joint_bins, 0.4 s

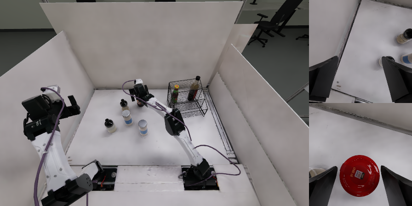R joints 39 148 136 -16 17 8, 560 93 119, 83 29 -48, 33 -94 1, 90. L joints 33 59 80 -49 15 8, 258 426 338, 86 24 -46, 27 -96 0, 92. Camera -126 -36 850, 63 0 -77, -1 -100 -1

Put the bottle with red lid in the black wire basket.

128 128 129 127 128 128 107 128 128 128 128 128 128 255
